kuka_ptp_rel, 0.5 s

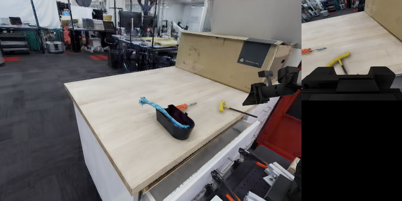R joints -53 96 67 -19 -39 -27, 320 -267 50, 82 -2 -58, -11 -99 -11, 34. Camera 98 558 393, 69 -55 -48, -59 -80 8

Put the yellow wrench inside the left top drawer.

PTP_REL {A1 -7.16, A2 7.89, A3 7.68, A4 -20.68, A5 -13.03, A6 -29.76}
GRIP(34.6)
